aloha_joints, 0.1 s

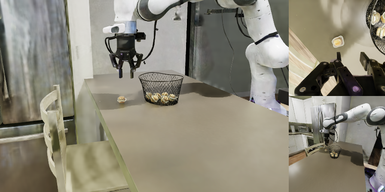R joints -7 22 3 -89 1 112 -60, 674 -38 123, 2 3 -100, -84 54 0, 45. Camera 924 1014 334, -29 -92 -27, -95 30 -1
[-0.118, 0.382, 0.058, -1.552, 0.012, 1.956, -1.048, 0.50]

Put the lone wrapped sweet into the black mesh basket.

[-0.099, 0.481, 0.037, -1.437, -0.017, 1.919, -0.946, 0.51]
